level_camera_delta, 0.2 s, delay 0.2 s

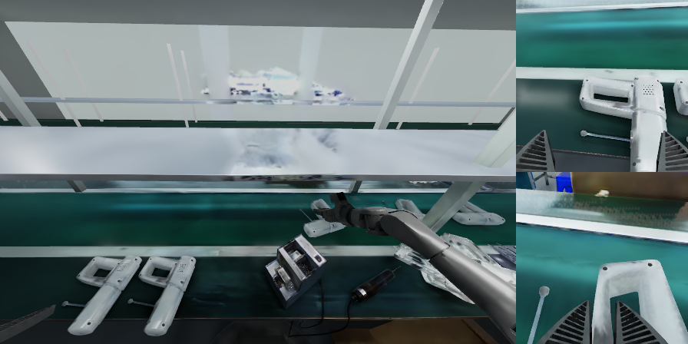R 338 588 585, -18 64 75, 98 1 22, 26. L -595 495 130, -16 70 69, 99 10 13, 118. Base. Camera 665, 1 51 86, 100 -1 0

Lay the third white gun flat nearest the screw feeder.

R393492497502482500474 L500500500500500500502 B500500500
